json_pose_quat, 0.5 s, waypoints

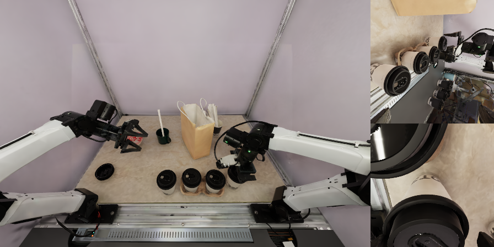R 139 -252 129, 4 -1 -100, 100 -1 4, 94. L 187 180 276, 0 -88 -47, 2 -47 88, 94. Camera -155 -4 663, 77 0 -64, 0 -100 0
{"right": {"position": [0.139, -0.252, 0.129], "rotation": [0.018, 0.711, 0.703, 0.009], "gripper": 0.094}, "left": {"position": [0.187, 0.180, 0.276], "rotation": [0.516, 0.857, 0.007, -0.006], "gripper": 0.094}}

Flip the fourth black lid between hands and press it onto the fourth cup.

{"right": {"position": [0.148, -0.253, 0.208], "rotation": [-0.045, 0.735, 0.673, 0.069], "gripper": 0.095}, "left": {"rotation": [0.516, 0.856, 0.007, -0.005], "gripper": 0.095}}
